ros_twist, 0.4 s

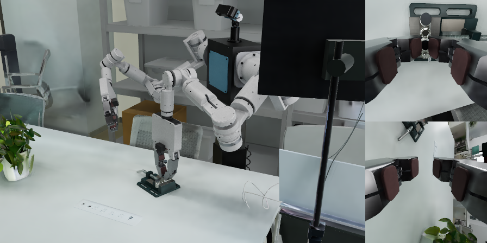R 606 -86 193, 10 86 -51, 40 43 81, 38. L 444 258 61, 2 -5 -100, 31 -95 5, 21. Camera 903 1738 885, -32 -88 -34, -94 34 0

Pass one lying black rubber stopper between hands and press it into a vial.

right_twist: {linear: {x: 0.000, y: 0.000, z: 0.000}, angular: {x: 0.00, y: 0.00, z: 0.00}}
right_gripper: {position: 0.038}
left_twist: {linear: {x: 0.002, y: 0.000, z: -0.007}, angular: {x: 0.00, y: 0.00, z: 0.00}}
left_gripper: {position: 0.021}
